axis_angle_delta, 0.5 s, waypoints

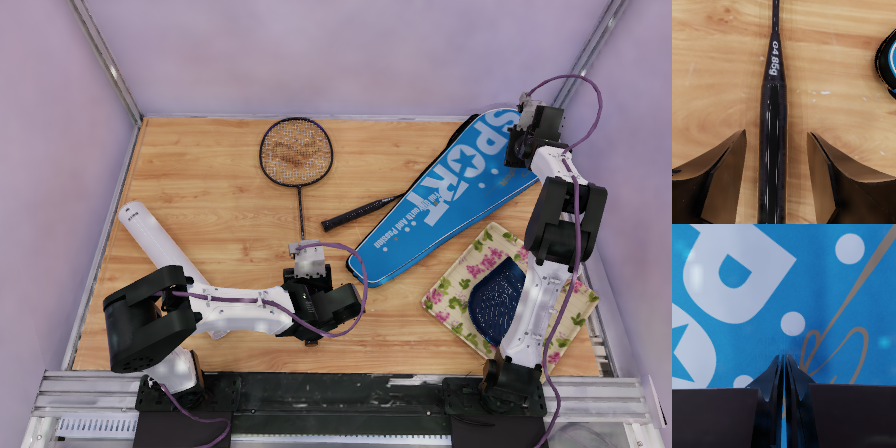R 584 -436 50, 71 -5 -70, -6 -100 0, 0. L 210 72 62, 79 11 -60, 13 -99 -1, 44. Camera -162 14 982, 50 0 -86, 1 -100 1

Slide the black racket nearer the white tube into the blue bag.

right position: -0.9 0.2 -1.5; rotation: 0.15 0.98 -0.13 3.1
left position: 2.1 0.5 -3.2; rotation: 0.74 0.09 -0.67 1.1; gripper: 4.3
